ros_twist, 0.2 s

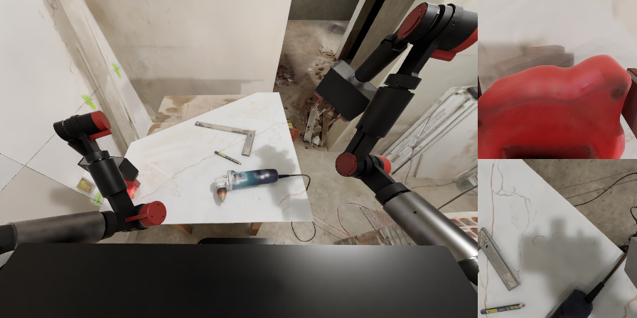R 557 -295 273, 33 3 -94, -72 -64 -27, 70. L 397 435 50, -1 1 -100, -11 -99 -1, 66. Base. Head 0 56. Camera 110 -2 643, 57 0 -82, 1 -100 1

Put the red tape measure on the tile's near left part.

right_twist: {linear: {x: 0.000, y: 0.000, z: 0.000}, angular: {x: 0.00, y: 0.00, z: 0.00}}
right_gripper: {position: 0.070}
left_twist: {linear: {x: 0.000, y: 0.001, z: -0.020}, angular: {x: 0.00, y: 0.00, z: -0.01}}
left_gripper: {position: 0.026}
cmd_vel: {linear: {x: 0.000, y: 0.000}, angular: {z: 0.00}}
head: {pan: 0.00, tilt: 0.00}
